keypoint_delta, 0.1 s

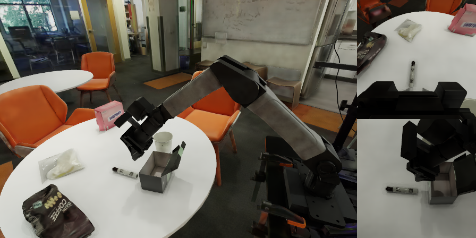R -172 473 565, -64 74 20, 30 -1 95, 37. Camera 573, -1 49 87, 100 3 0

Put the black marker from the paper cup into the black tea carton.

R481524491505503506505504496
